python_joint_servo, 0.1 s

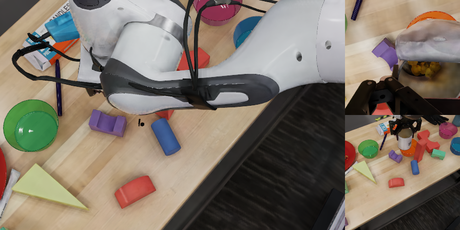R joints -5 15 14 -103 -5 118 -141, 623 79 141, -1 0 -100, -48 -88 1, 74. Camera 340 362 1059, 16 -28 -95, -87 -50 0
arm.servo_j([-0.095, 0.266, 0.248, -1.799, -0.087, 2.066, -2.468])
arm.gripper.move(0.074)

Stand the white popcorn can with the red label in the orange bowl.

arm.servo_j([-0.132, 0.279, 0.239, -1.816, -0.086, 2.099, -2.510])
arm.gripper.move(0.061)
